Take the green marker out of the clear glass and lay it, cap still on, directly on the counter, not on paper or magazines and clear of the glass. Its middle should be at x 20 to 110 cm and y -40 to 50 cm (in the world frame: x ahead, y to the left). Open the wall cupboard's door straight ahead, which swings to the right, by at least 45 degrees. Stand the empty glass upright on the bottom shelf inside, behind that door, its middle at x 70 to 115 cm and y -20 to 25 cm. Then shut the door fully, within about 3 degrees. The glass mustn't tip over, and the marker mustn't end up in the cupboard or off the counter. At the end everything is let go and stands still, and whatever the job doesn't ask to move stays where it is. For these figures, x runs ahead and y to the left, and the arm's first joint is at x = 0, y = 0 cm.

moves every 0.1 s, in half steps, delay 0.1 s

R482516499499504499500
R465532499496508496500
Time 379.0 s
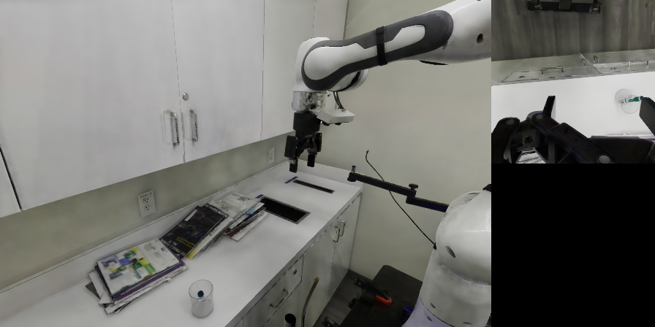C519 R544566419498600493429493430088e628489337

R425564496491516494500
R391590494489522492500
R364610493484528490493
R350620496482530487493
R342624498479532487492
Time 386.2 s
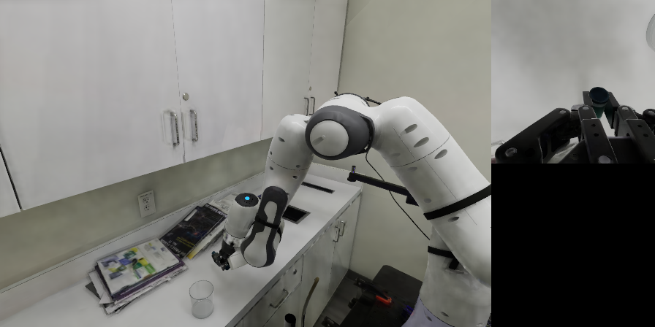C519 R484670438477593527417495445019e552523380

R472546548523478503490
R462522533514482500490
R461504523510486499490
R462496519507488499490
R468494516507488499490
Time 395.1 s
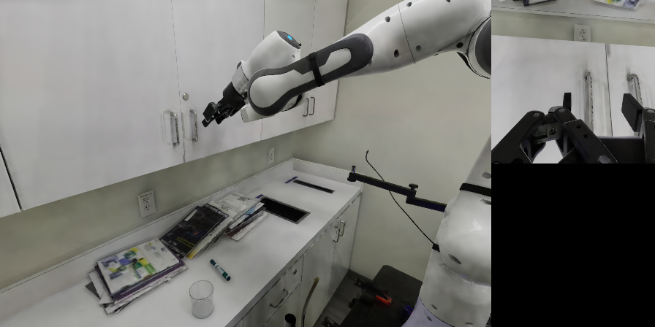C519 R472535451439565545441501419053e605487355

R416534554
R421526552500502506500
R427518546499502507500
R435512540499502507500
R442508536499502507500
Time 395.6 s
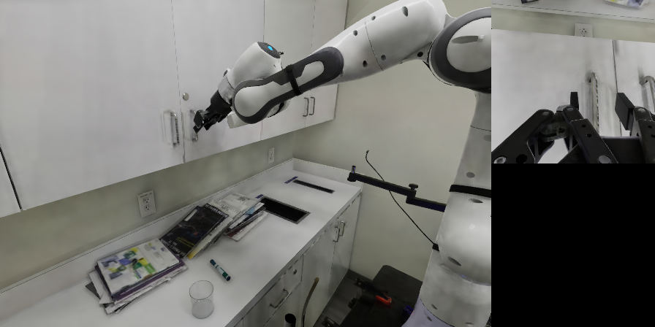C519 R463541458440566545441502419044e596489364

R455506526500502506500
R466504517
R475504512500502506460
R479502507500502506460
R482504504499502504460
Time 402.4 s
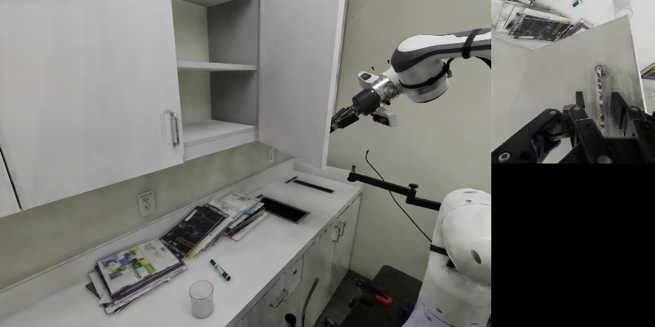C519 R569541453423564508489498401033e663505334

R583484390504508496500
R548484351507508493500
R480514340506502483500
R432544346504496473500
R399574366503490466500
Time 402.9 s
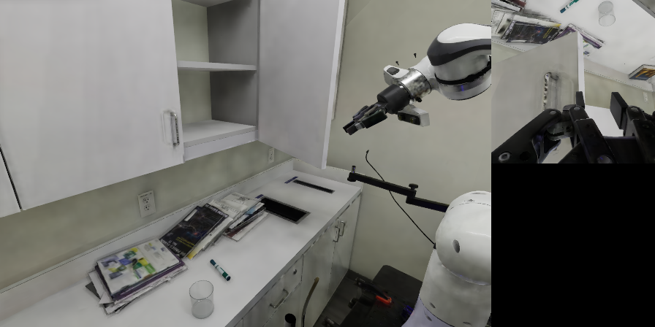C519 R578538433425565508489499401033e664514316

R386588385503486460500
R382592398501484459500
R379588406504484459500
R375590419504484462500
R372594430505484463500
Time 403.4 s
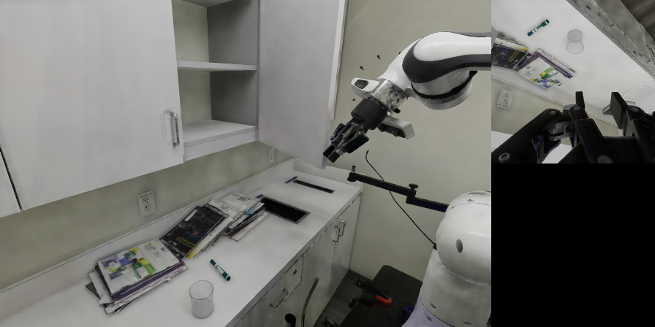C519 R556553408441580498503500400033e663515312

R367608453504482465508
R363616469505478466508
R361628495504478470515
R362638515504476470509
R363644536504476476516
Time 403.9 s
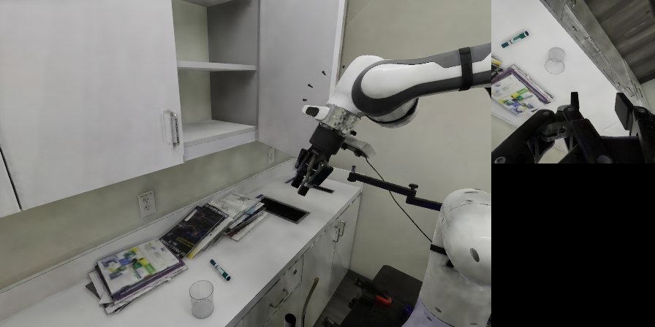C519 R535572397458591494519502402047e654502327

R365646552504472479509
R366648559503472486516
R368652563501472490508
R372658565500472497527
R377662565499472501519
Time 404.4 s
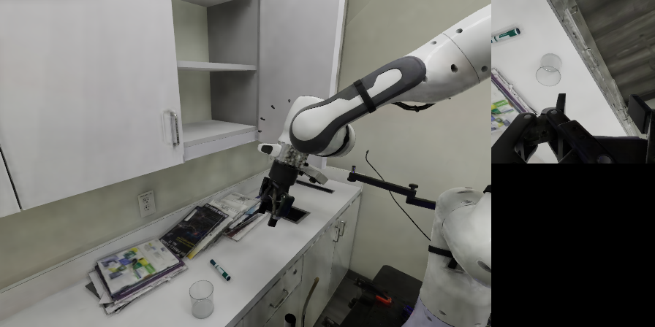C519 R514598402468594488534500406069e624488349

R383666565496474507517
R386668565496474513509
R389672565492476520500
R393676563490476524500
R399682563486478531500
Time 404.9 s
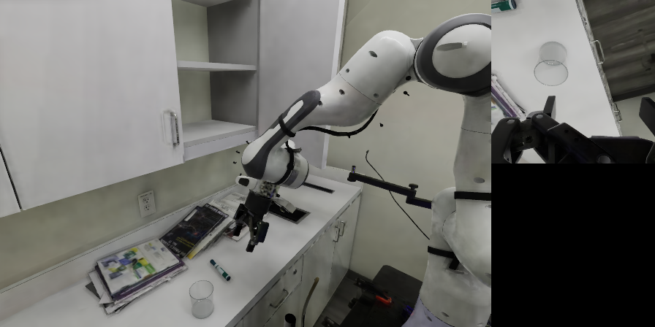C519 R497626409463590477548497412087e589493366

R404684557480478537500
R413674554478480540500
R420664550475482543500
R430640543478486540500
R438618534479490536500
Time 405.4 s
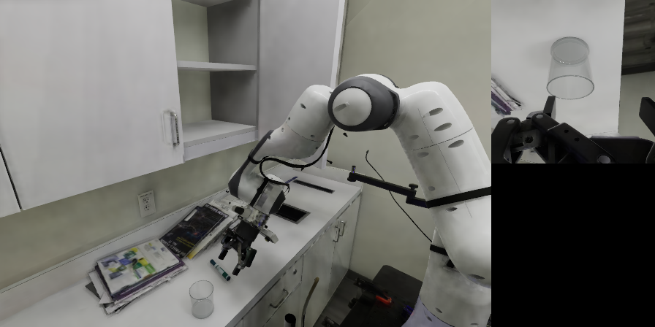C519 R484655416448576460559498419087e565512386

R453580522487494524500
R465546513494496514500
R473520504499498507500
R479504499
R487500496
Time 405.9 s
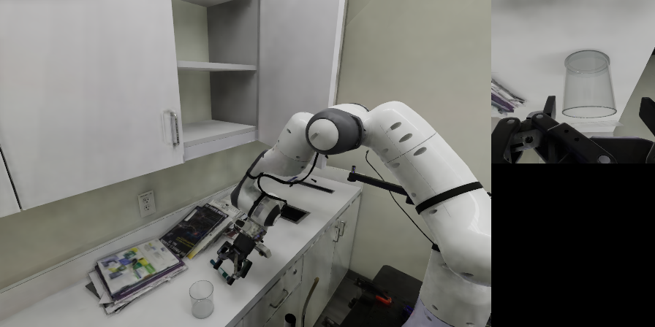C519 R479667421441566454561499421087e560527397

R494504494
R499508496
R501508499
R503508500
R501506501
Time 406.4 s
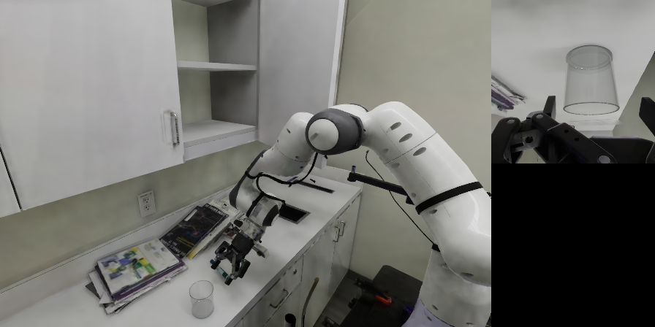C519 R478667420441566453562500421087e560528397

R500504503
hold
hold
hold
hold
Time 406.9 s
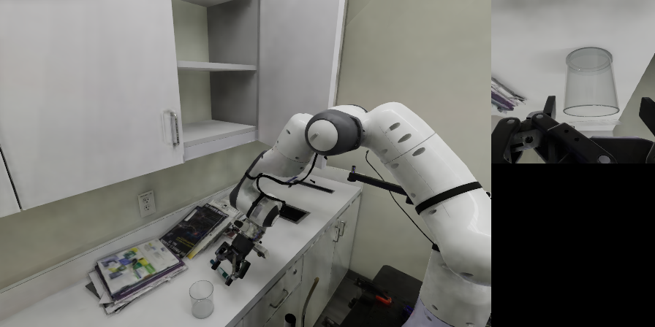C519 R478667420440565453561500421087e560528398

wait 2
R491514489
R481528479
R467542468
R457552461
R453550459
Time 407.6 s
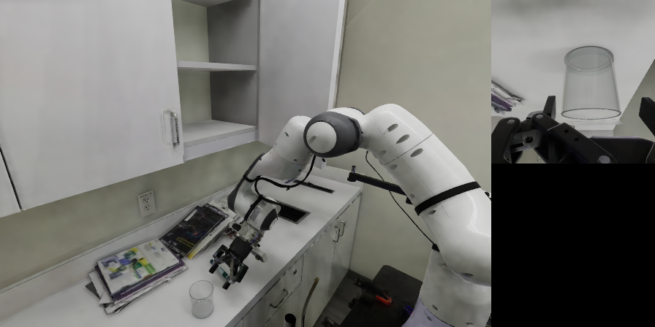C519 R475670417440565453561500421087e559530398

R450544459
R450534465
R453524468
R462516476
R470510482
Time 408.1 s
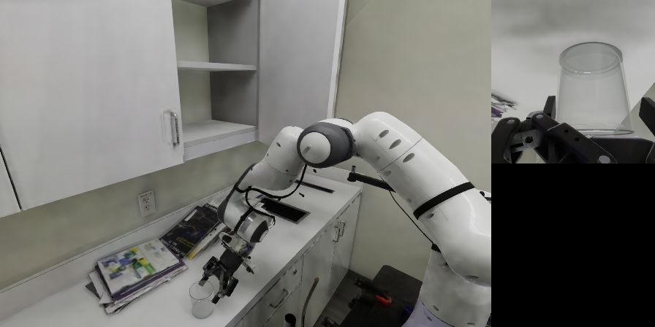C519 R467676409440564453562500421087e554536397

R483506492
R490504499
R496504501
R499504501
R500506500500502494460
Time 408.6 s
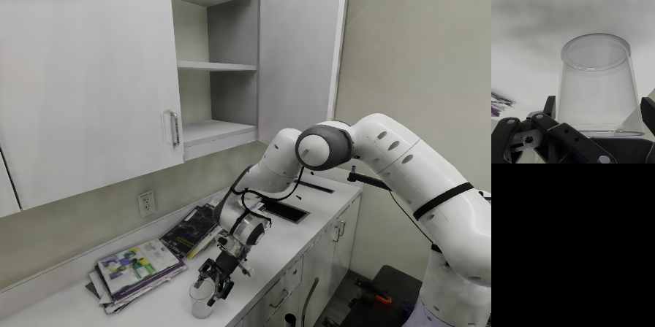C519 R464677408440564453562501422087e553537396

R500506500500502494460
R499504499500502494460
R500504497501500496460
R501504499500500497460
R504504499500500497460
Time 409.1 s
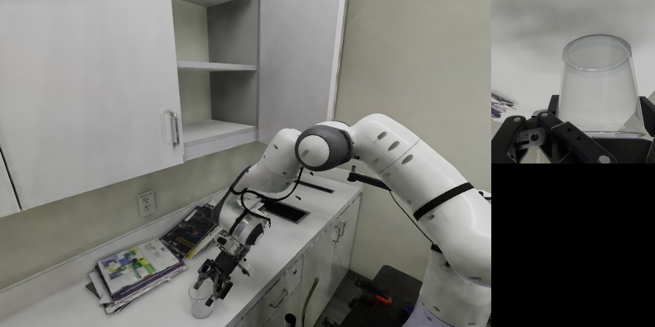C519 R463677408440565454561500421081e553537396

R506504500
R506504500
R507504499
R507504499
R507482499
R507458499
R506410503
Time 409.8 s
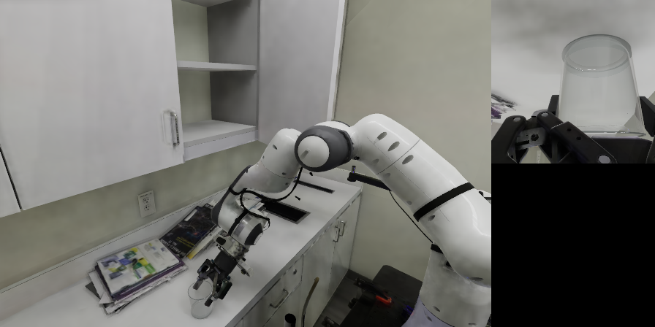C519 R463677408440566454561500421081e553536395

R504360504500502500490
R501312510500508500490
R503282514501512501490
R509274520501520501490
R516278524500524500490
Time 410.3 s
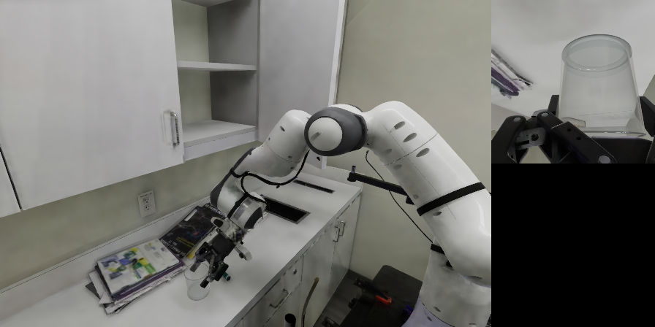C519 R459657413437566458556500417081e557525391

R523288528500528500490
R527294532500530500490
R530300538500534500490
R533302541500536500490
R537306545501536499490
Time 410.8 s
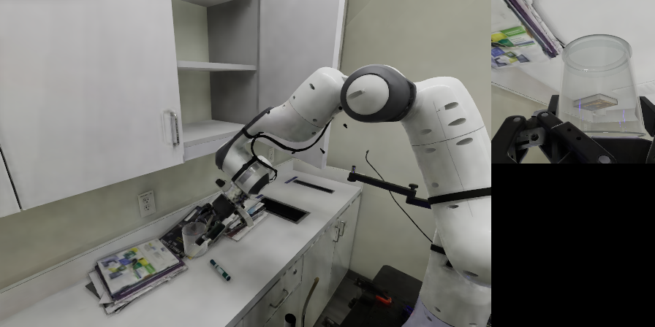C519 R458622423429565472536500407081e571506381

R541308546501538499490
R546312551501540499490
R548316553500542500490
R553320558500544500490
R556324560500544500490
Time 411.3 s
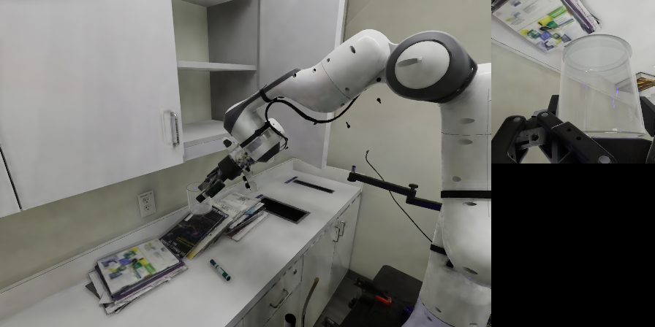C519 R462590436425565493509499400081e585494371

R557326565501546499490
R557328565501546499490
R556330566501548499490
R553332569501548501490
R544340575501548501490
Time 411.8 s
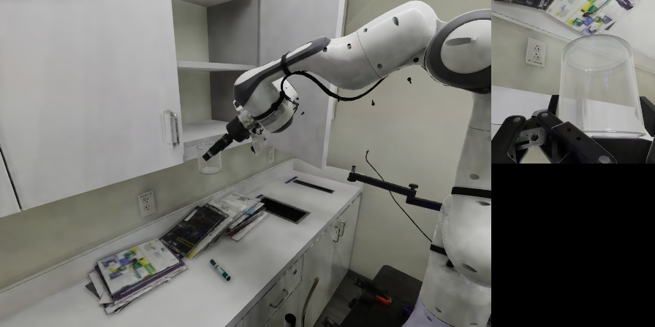C519 R470560451427566517477499403081e596489364

R537346579501548501490
R526376571503540500490
R516402561503534500490
R509440537503520500490
R506466520501510499490
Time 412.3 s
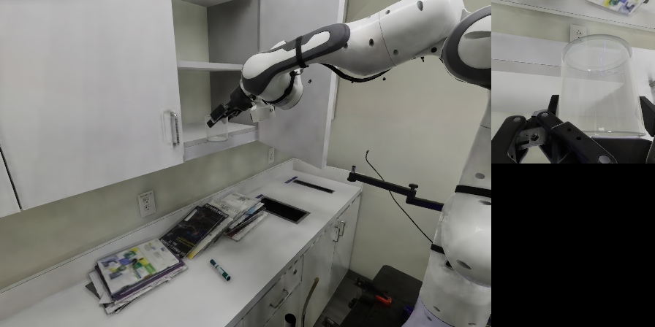C519 R475537464434566536451499413081e601488362

R503482508
R503488506
R503488506
R503488506
R503490506
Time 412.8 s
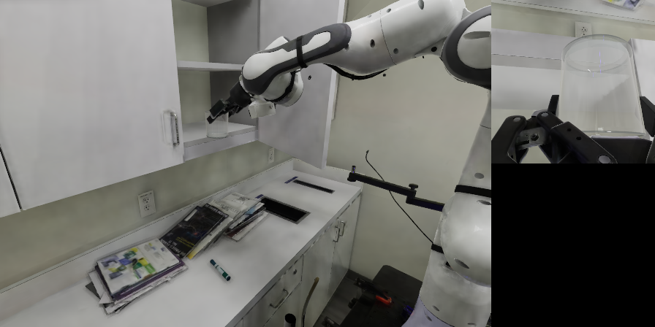C519 R475535465434565538448498414081e601488362

R501492504
hold
hold
hold
hold
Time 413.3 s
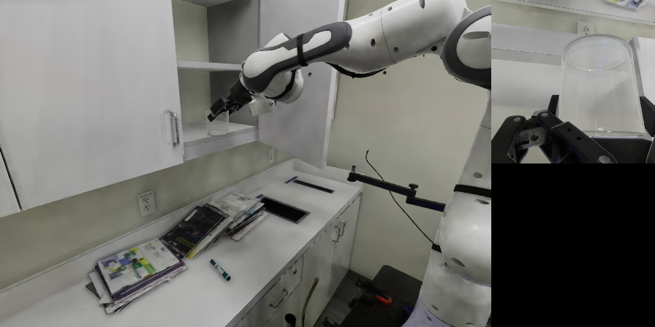C519 R475534466435566538449500414081e601488362

hold
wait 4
R486500511
R470502524
R442502547
R420504567
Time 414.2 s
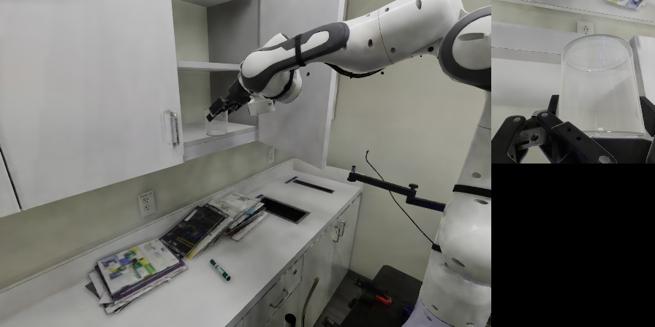C519 R474534467435566538449500414081e599489363

R403504584
R393506594
R389504598
R388502600
R406510584
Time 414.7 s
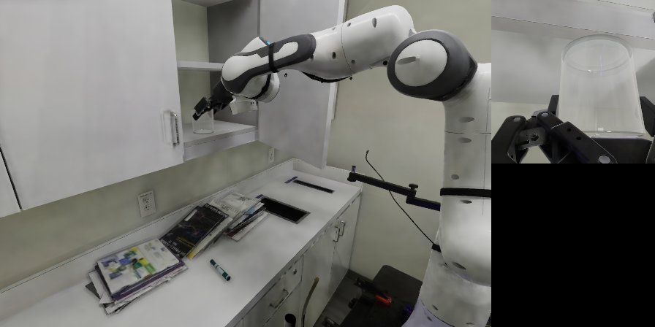C519 R459535479435566538449499414081e586495375

R423518570
R449522546
R471522527
R485514513
R493506504
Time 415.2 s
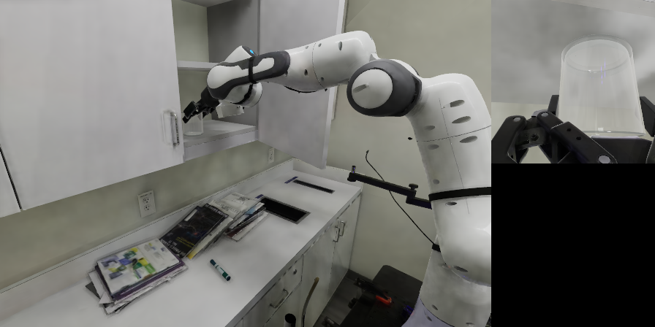C519 R448540489435566538449499414081e575504384

R496500501
hold
hold
hold
R497500500501498501514
R497500500501498501507
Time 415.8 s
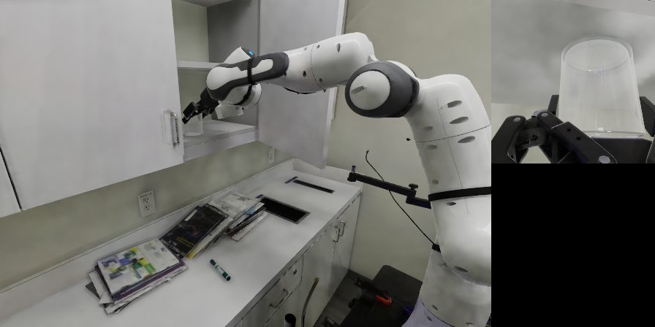C519 R448540490435566538449499414081e575505385

R497500500501498501507
hold
R497504500
R497504500
R499504499
R499504499
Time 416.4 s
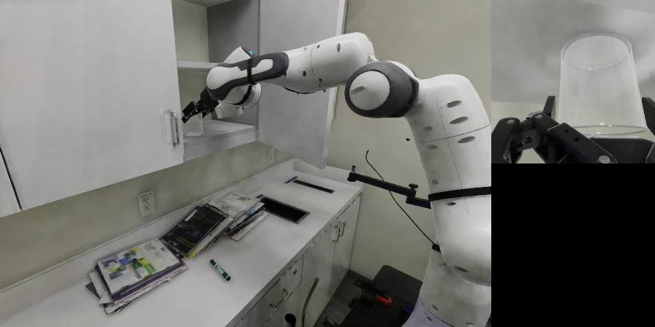C519 R448540490435566538449500414088e575505385

hold
hold
hold
hold
hold
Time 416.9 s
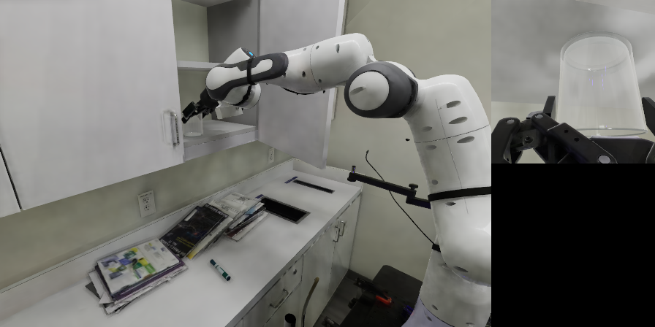C519 R447540490435566538450500414088e574505385

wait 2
R521498487
R541494476
R575488456
R603482436
R635468408
R659460387497502494500
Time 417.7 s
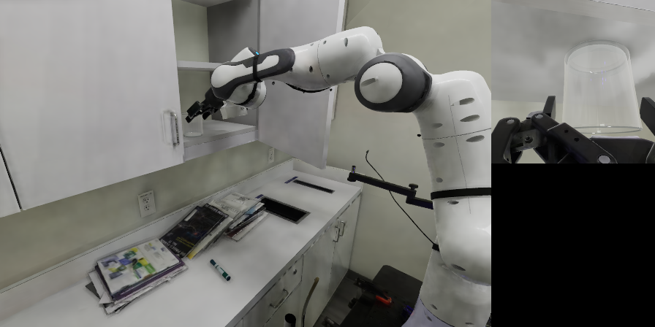C519 R453538488434564538449499414088e580500381

R672460366496502493493
R676462350496502490493
R676472342493504487487
R674480337491504486493
R674484340490506485488
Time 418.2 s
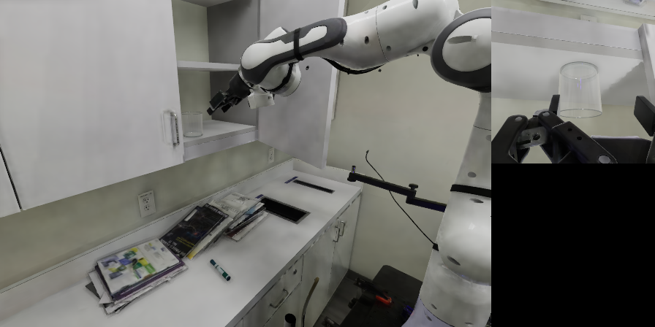C519 R477528468435566538449500414076e602488362

R671484343490508485494
R670484347490510485487
R670484350490510485491
R669482354491512486486
R669480357491512486493
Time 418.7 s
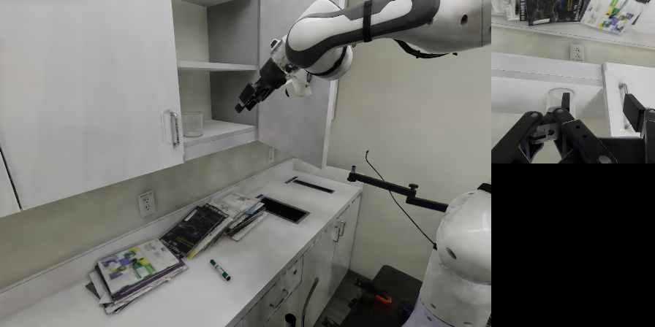C519 R502523442440572535450500414059e625489338

R666480360493514487488
R666478363493514487494
R669480371494514489487
R674480380494512489492
R686488425497506492482
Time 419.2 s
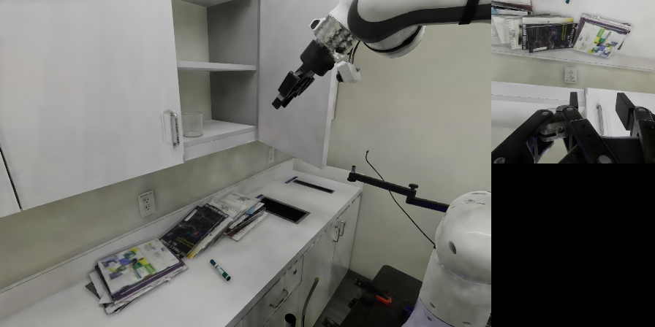C519 R527517417446578532449499414041e645501317

R696496469497500494489
R690510535499492499481
R677522579499484501490
R659532612500478503481
R645536623500476503490
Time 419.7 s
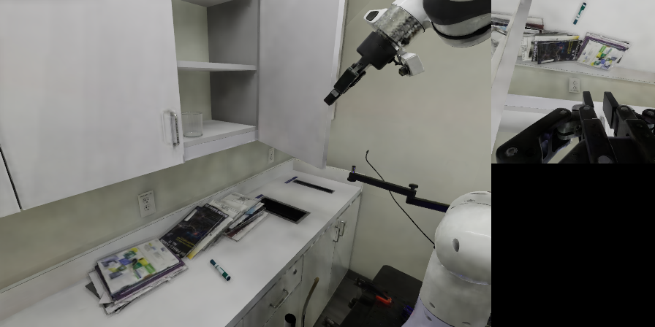C519 R559515416445578530453500412017e658514308

R620532629500474503484
R599526634500472503493
R549514638499474501493
R507506641499476501500
R469502635499482499500
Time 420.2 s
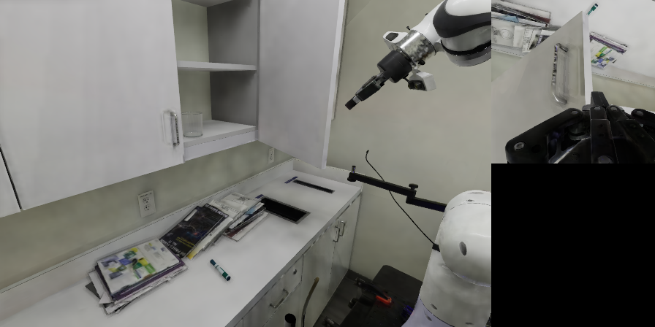C519 R578520438435573522468500405000e665513319

R447500628499486499500
R441500591499494496500
R444498554
R451496522499504499500
R459494502497506500500
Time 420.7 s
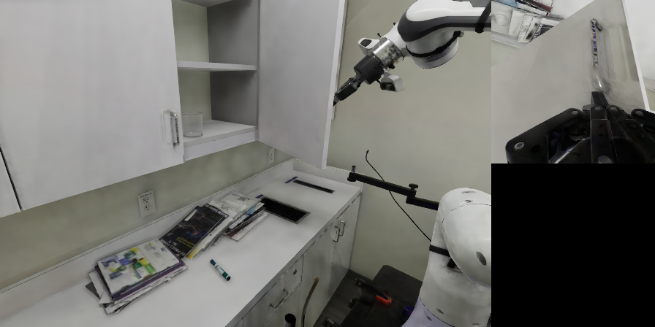C519 R568521453434573517477501403000e662504337

R449494486497510500500
R438498475496512501500
R405502465496516501500
R381506458493520501500
R354508457493522501500
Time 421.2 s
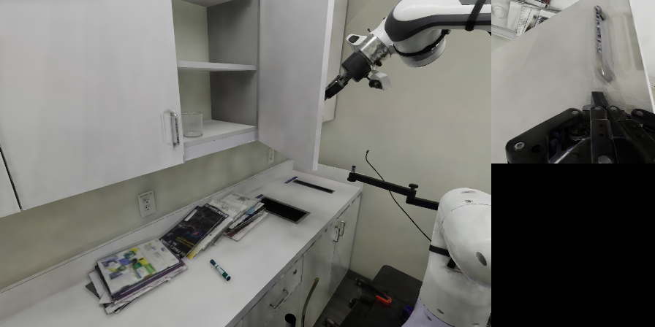C519 R556519449434573520474503403000e659501337

R336510462493524501500
R326510474493526499500
R320512486493526499500
R316510504493526499500
R313506518493526501500
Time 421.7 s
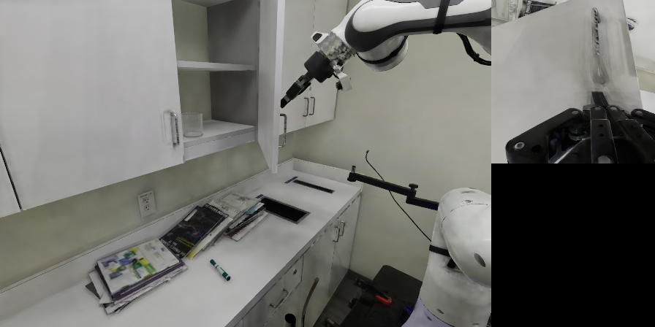C519 R525520441436572527464503407000e647495339

R314500538493526501500
R312496548493524501500
R327494559494524500500
R339494566494522500500
R359492572497522500500
